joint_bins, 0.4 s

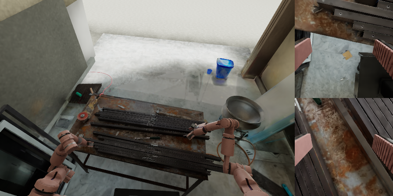R joints -57 73 111 -88 45 111 -43, 523 -268 147, 24 47 -85, 81 -57 -8, 81. L joints -111 -75 102 -140 -29 137 -50, 382 444 147, 25 1 -97, 2 -100 -1, 81. Camera -56 25 1187, 66 1 -75, 4 -100 3

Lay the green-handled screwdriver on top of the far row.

162 164 107 209 106 81 77 253 128 128 128 128 128 128 128 255
